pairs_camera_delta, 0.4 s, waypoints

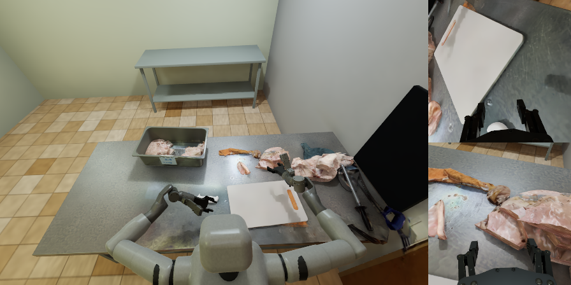R 400 159 1203, -23 -27 94, 95 -28 16, 72. L -6 383 1070, 86 39 34, -41 91 0, 49. Camera 1123, -3 -69 -72

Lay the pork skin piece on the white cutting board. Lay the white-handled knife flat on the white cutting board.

R: position x=-117 y=-11 z=+49 rotation rx=-9.5 ry=-2.4 rz=-5.3 grip=+1 | L: position x=-30 y=-29 z=+29 rotation rx=-18.3 ry=-10.8 rz=-6.1 grip=+11
